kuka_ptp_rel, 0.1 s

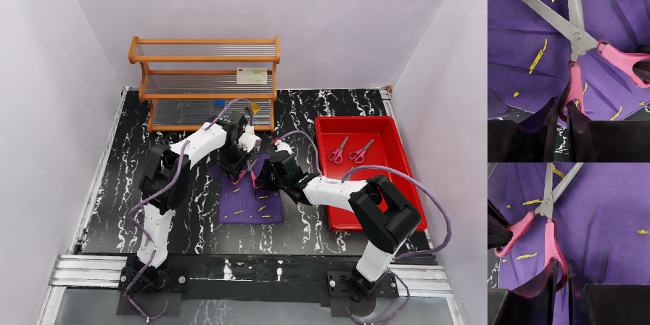R joints 41 101 50 10 1 40, 322 -3 43, 58 48 -66, 18 -86 -47, 10. L joints -28 124 97 -58 15 9, 336 81 39, -3 -28 -96, -61 -76 24, 9. Camera -142 32 947, 51 2 -86, 2 -100 -1

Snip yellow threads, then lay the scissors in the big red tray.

R: PTP_REL {A1 0.02, A2 0.24, A3 0.08, A4 0.12, A5 -0.29, A6 -0.23}
R: GRIP(0.0)
L: PTP_REL {A1 0.19, A2 0.15, A3 -0.04, A4 -0.26, A5 0.22, A6 0.50}
L: GRIP(0.0)
